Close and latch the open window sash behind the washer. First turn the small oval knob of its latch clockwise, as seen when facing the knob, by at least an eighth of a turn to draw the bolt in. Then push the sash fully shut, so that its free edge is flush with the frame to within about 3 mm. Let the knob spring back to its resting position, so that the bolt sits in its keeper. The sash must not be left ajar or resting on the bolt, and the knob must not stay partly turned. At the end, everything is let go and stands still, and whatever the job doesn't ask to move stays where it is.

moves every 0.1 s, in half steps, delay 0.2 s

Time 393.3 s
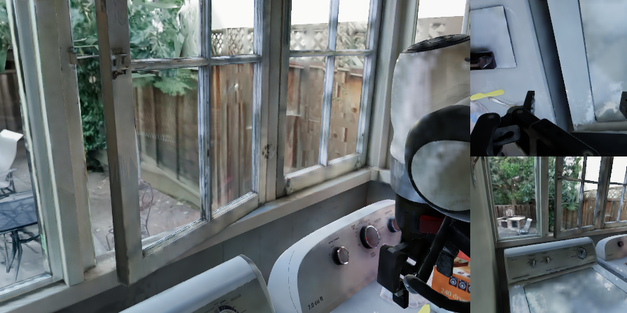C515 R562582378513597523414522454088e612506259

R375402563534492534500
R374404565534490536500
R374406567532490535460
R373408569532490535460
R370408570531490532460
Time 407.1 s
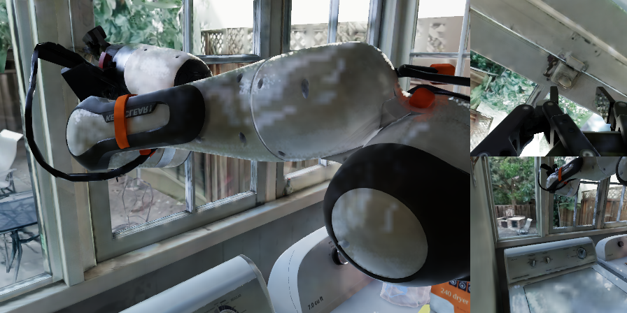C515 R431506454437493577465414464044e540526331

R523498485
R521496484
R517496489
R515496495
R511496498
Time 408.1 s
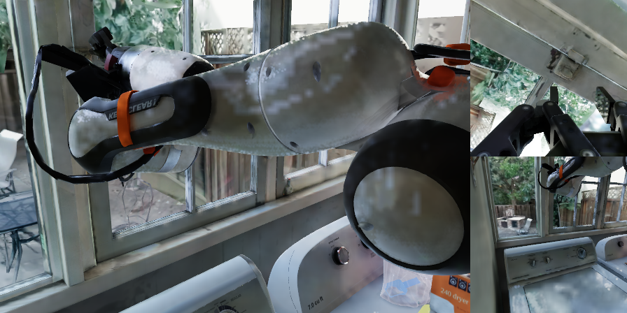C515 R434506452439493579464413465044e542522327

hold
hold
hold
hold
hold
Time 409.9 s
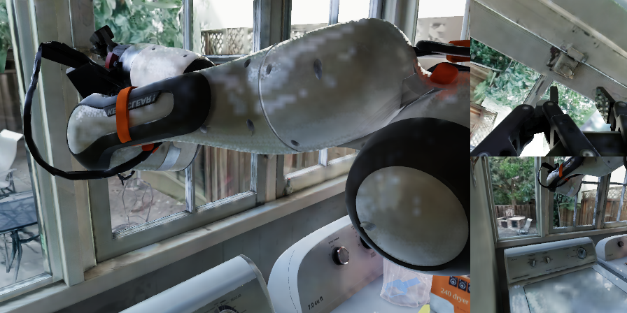C515 R435506452439494579464413466044e542521326

done
